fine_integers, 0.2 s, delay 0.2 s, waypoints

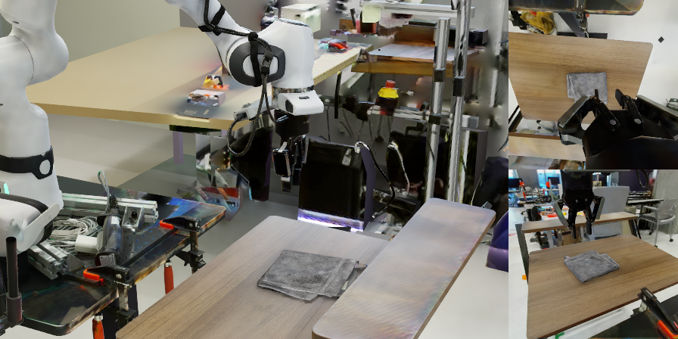R 535 234 176, 2 -4 -100, -9 100 -4, 44. Camera 1220 -1133 782, -46 81 -35, 87 49 0
53488,23449,17623,-1438,31153,-604,4364

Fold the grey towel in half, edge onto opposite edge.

56967,25423,12623,-1376,30953,-724,4352
